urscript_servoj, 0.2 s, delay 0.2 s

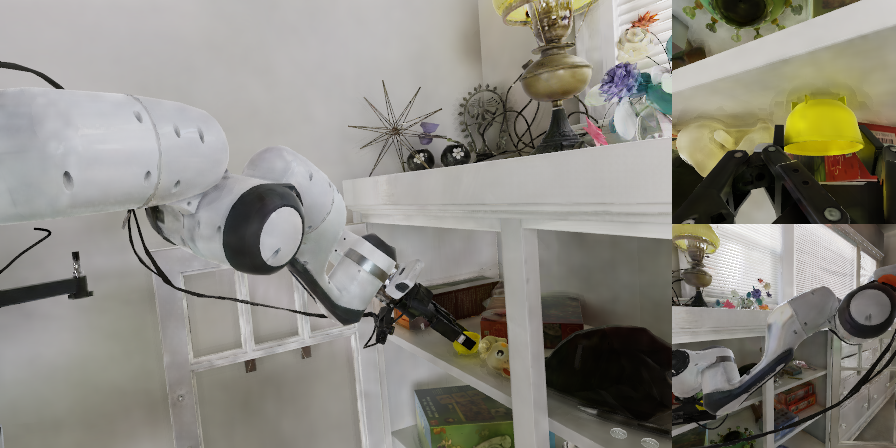R joints 22 87 15 -34 -76 124 104, 823 261 -360, 60 -46 -65, 61 79 0, 59. Camera 114 -416 -23, 52 85 -7, 85 -52 -9
servoj([0.3815, 1.5246, 0.2560, -0.5870, -1.3340, 2.1677, 1.8079])
rq_move(83)

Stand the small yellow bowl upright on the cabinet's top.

servoj([0.3836, 1.5255, 0.2464, -0.5870, -1.3259, 2.1744, 1.8094])
rq_move(200)
